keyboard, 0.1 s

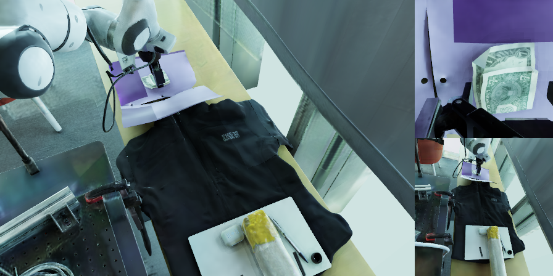R -177 831 865, 3 99 10, -38 -8 92, 88. Camera 862, 0 81 59, 100 0 0

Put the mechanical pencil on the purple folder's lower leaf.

> d7 r19 s9 e1
